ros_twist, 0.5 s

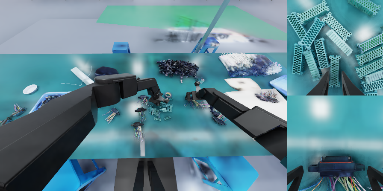R 542 -384 37, 30 0 -95, 4 -100 2, 100. L 485 -93 28, -24 -32 -92, -80 60 0, 20. Base. Camera 219 25 628, 50 0 -87, 0 -100 0

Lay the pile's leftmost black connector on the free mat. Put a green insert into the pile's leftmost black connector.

right_twist: {linear: {x: 0.000, y: -0.009, z: -0.013}, angular: {x: 0.01, y: -0.01, z: 0.01}}
right_gripper: {position: 0.100}
left_twist: {linear: {x: 0.001, y: 0.000, z: -0.006}, angular: {x: -0.02, y: -0.02, z: -0.03}}
left_gripper: {position: 0.021}
cmd_vel: {linear: {x: 0.000, y: 0.000}, angular: {z: 0.000}}
